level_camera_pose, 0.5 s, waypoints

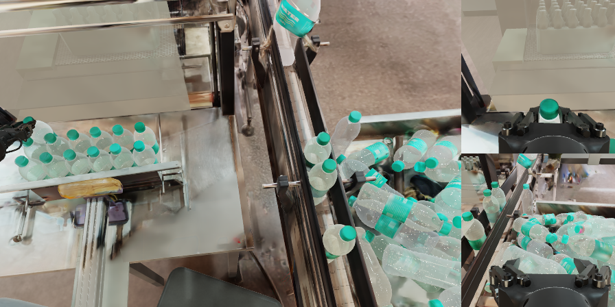R 534 577 0, -18 60 78, 98 1 21, 89. L -622 779 542, -6 58 81, 100 0 7, 32. Camera 984, 0 87 48, 100 0 0
R633644250482560578598501521089 L345695385494558581600500507032

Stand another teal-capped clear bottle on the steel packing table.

L345690383495558582600500506054
